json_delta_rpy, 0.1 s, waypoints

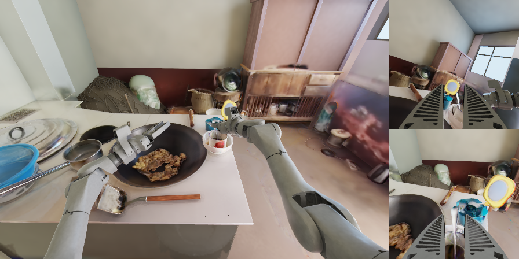R 827 -107 155, 85 31 -43, 34 -94 0, 46. L 675 164 238, 76 -63 17, -64 -67 38, 45. Base. Camera 47 23 621, 84 0 -55, 0 -100 2

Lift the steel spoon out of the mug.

{"right": {"position": {"x": 30.6, "y": 8.5, "z": -16.1}, "rotation": {"roll": 0.1, "pitch": -0.1, "yaw": -0.1}, "grip": 0.36}, "left": {"position": {"x": 0.1, "y": -0.1, "z": -0.4}, "rotation": {"roll": 0.2, "pitch": 0.3, "yaw": -0.1}}, "base": {"forward": -0.2, "left": 0.2, "turn_left": 0.0}}
